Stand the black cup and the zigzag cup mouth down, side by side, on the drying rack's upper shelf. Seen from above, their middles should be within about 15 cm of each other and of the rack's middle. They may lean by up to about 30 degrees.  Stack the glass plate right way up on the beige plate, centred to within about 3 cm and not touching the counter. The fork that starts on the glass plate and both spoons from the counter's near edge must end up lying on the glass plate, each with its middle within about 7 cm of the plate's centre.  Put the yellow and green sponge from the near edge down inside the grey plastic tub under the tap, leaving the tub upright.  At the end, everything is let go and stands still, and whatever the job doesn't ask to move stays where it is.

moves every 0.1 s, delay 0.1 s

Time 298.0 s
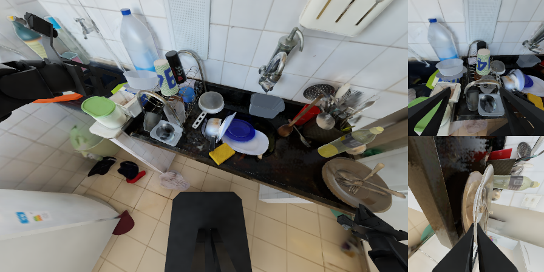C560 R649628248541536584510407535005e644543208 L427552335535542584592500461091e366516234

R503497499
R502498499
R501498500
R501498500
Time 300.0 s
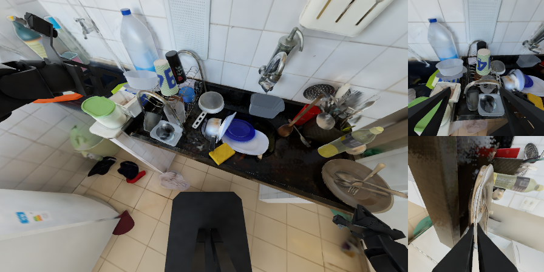C560 R652632247544536582501408539005e643545206 L427552335535542584592500461091e366516234

R499503500
R499503500
R500502499
R500502499
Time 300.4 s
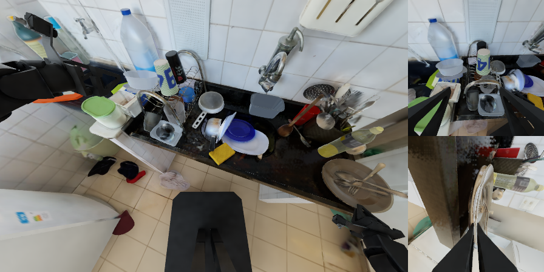C560 R652632247544535582501408539005e642546206 L427552335535542584592500461091e366516234

R499502499
R499501499
R499501499
L504505496496501501500
R499500499 L509510492493501503500
L523518482487503506500
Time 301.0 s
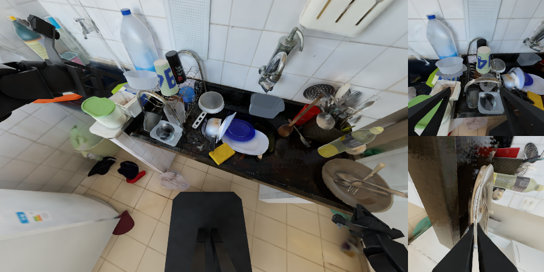C560 R652632247545535582501408539005e642546206 L427554334534546582592500462091e366516234

L535526474482506508500
R499500499499501500514 L549529471480509507500
R499500499499500500507 L550529471480509507500
R498499500 L549528471480509507500
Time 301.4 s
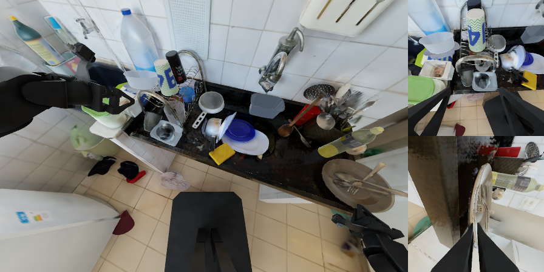C560 R652632247545535582500408539009e642546206 L435568323527573563591501459091e368521241

R498499499 L548529471479508508500
R498499497 L548528472480508508500
R498498495 L548529471479509507500
R497496490 L545530470479509508500e533526556
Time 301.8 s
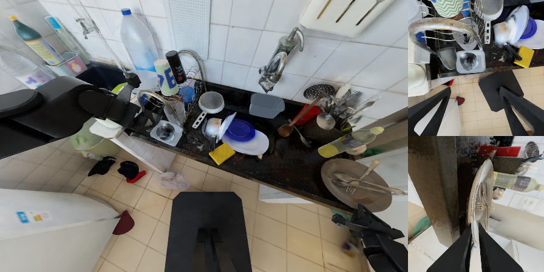C560 R652632247546535582500408539011e642546206 L450582310519593533589499454091e375531260

R495494484 L543530473479508509500
R493491478 L540533475478507508505
R491486478 L534535481480506509505
R488481479 L522538489489503506500e532509532
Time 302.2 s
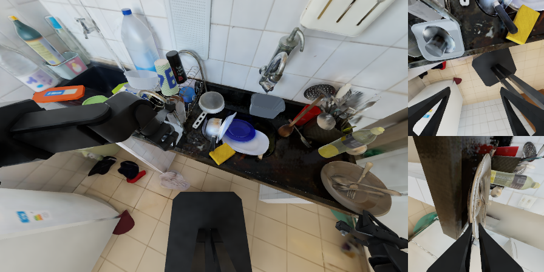C560 R651629240547535581500408539011e643544204 L465596297507600498584493447094e388541279

R489476483 L516541495e522508519
R491477487 L504534497
R491481489 L504529499
R493486496e501486494 L505523496
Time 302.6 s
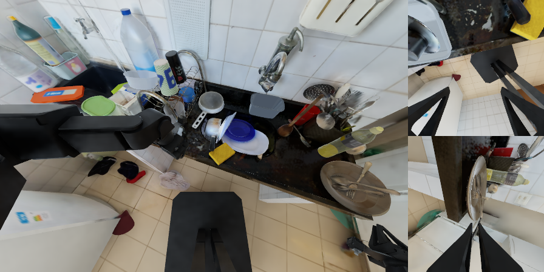C560 R647622232547535581500408540011e643539203 L469610295504600494584493446095e396545286

R496490499e501489493 L504517496e508500507
R498493500 L505507499e507495508
R496497499 L502500502
R496498499 L504495508
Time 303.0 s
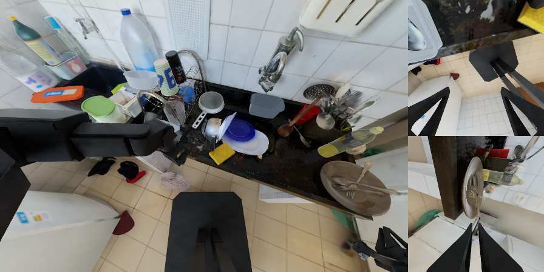C560 R647619231546535582499408540011e644536201 L469617291503599490584492446095e397548286

R496498499 L504496507
R496499499 L504496507
R496499500 L504496507
R497499499 L504497505
R498499499 L503498502
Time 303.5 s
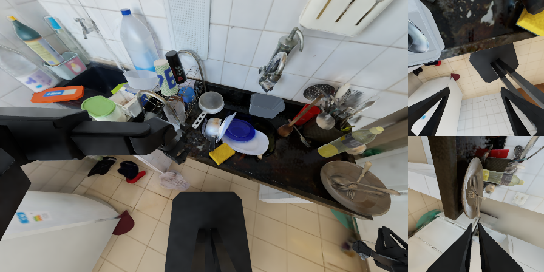C560 R646619231546535582500408540011e644536201 L470617293503600492584493446095e398547287

L501499501
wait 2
B502498494
B503497489
B505495483
B506494481
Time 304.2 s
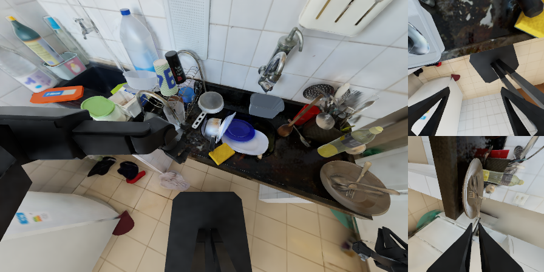C560 R646619231546535582500408540011e644536201 L471617293503600492583493445095e399547288

B506493480
B506493480
B506493480
B506493481
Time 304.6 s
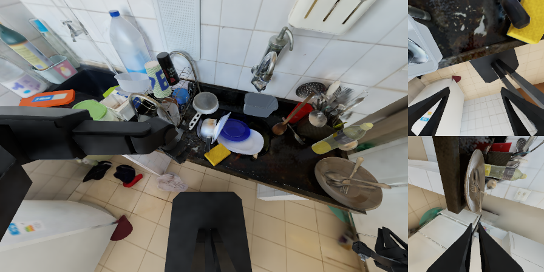C560 R645620231545535582500408540011e643537201 L469617292504600492584493446095e397548286

B506492481
B506492481
B506492480
B507493480
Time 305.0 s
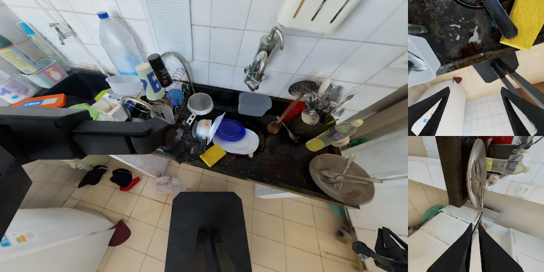C560 R648617230546535582500408540011e645534200 L472615293503600492583493445095e400546287

B507493480
B507493480
B506493480
B506493481
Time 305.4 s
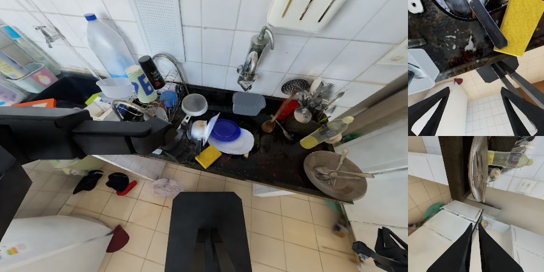C560 R642618233546535581500408540011e640535203 L467615297503600492583493445095e395546292

B506493481
B506493481
B507492480
B507492480
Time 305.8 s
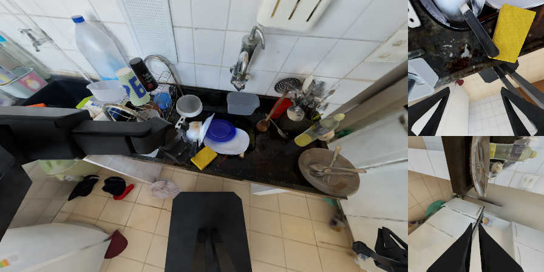C560 R642620228545535582500408540011e640537198 L466617289504600492584493446095e394548283

B507492480
B507493480
B506493481
B506493481
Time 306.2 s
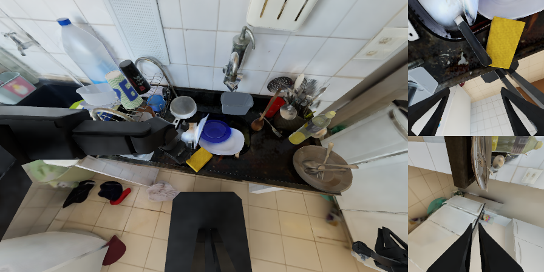C559 R647622237545535582500408540011e645539207 L471620299504600492584493446095e399550293

B506493481
B507493480
B507493480
B507493480
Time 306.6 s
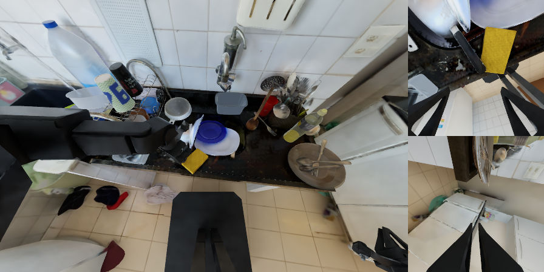C560 R647619232546535582500408540011e644536202 L471616295503600492583493445095e399547289

B506493480
B506493481
B506493481
B507493481
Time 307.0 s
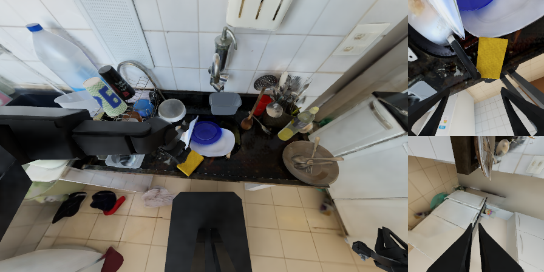C560 R647616232545535582500408540011e645533202 L471614293504600492584493446095e399545287

B507493481
B507493480
B507493480
B507493480
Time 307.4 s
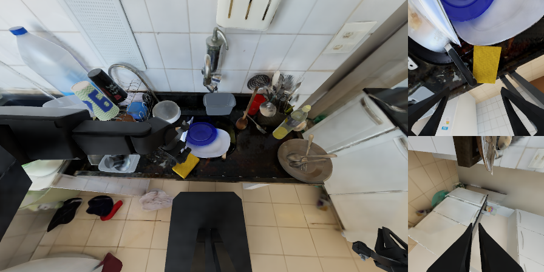C560 R648616234546535581500408540011e645533204 L472613297503600492583493445095e400544291

B507493480
B506493481
B506493481
B506493481
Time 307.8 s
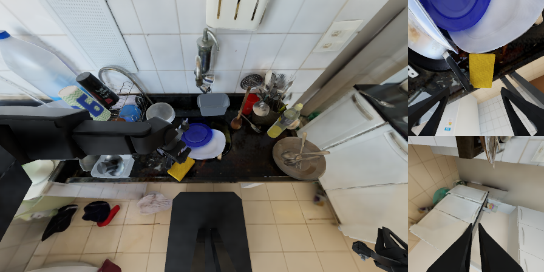C560 R647618228546535582500408540011e645535199 L472616291503600492583493445095e400547285

B507493481
B506494486
B504496491
hold
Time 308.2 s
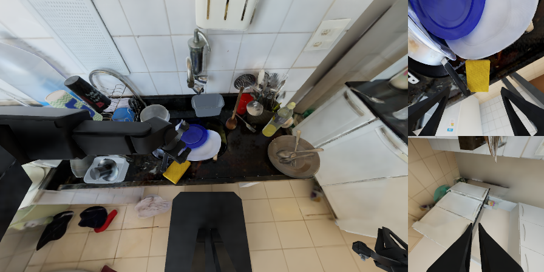C560 R646618231546535582500408540011e644534201 L471615293503600492583493445095e398546288

hold
hold
hold
L501505500
L502512500
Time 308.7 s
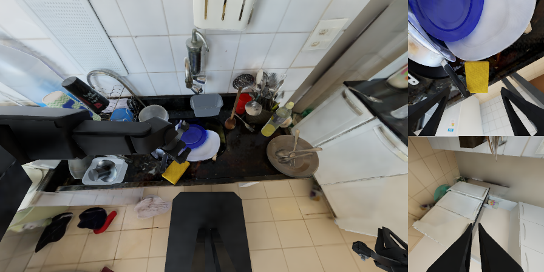C560 R646618231545535582500408540011e644534201 L470615293503600492584493446096e398546287

L504528499499498500500
L506541496498497499500
L505546490496497500500
L502541491497497501500
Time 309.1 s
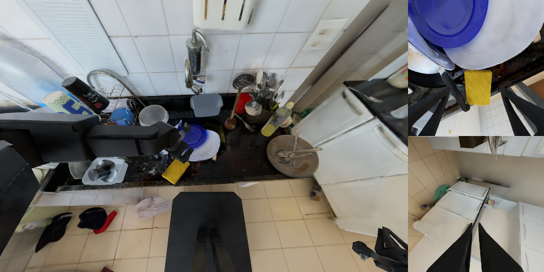C560 R646618231545535582500408540011e644534201 L472625296505600495585493448096e400551287

L503531493
L501526490497500501500
L501520490
L501517491
